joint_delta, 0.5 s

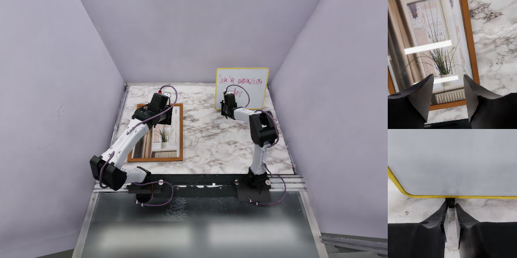R joints 17 116 71 1 10 9, 488 -185 31, 73 4 -68, 5 -100 0, 13. L joints -27 73 73 -49 -11 -14, 297 187 219, 65 -10 -75, -15 -99 0, 48. Camera -187 38 959, 49 -1 -87, 0 -100 1

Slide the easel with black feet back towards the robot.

R503496500483504508487 L500500500500500500501
